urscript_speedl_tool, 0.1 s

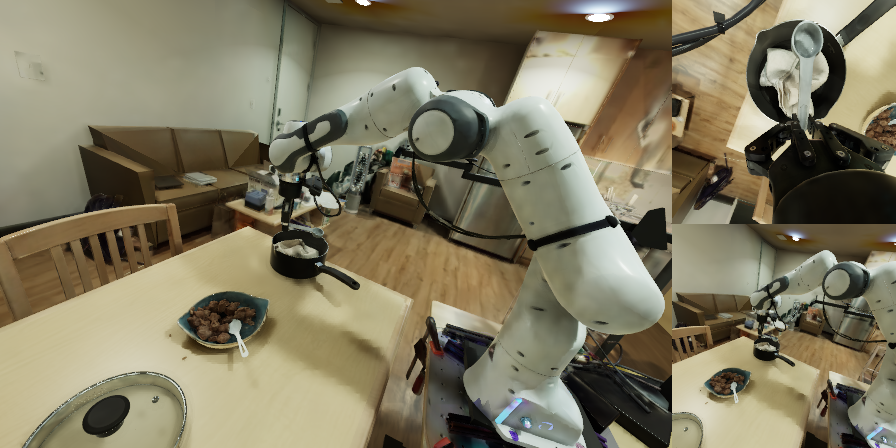R -93 406 838, 2 100 0, 4 0 -100, 19. Camera 554, 8 39 92, 98 -20 0

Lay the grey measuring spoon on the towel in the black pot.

speedl(in_tool([0.004, -0.003, 0.097, -0.01, -0.01, 0.04]), a=5)
rq_move(255)
